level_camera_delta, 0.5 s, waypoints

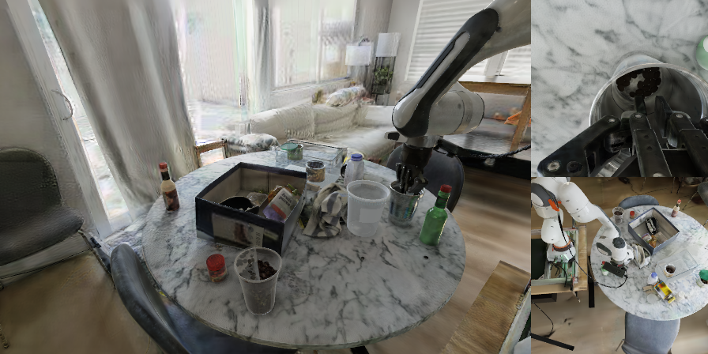R 412 412 668, 0 100 0, 3 0 -100, 16. Camera 506, -1 45 89, 100 3 0

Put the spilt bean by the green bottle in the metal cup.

R499447496500499497501
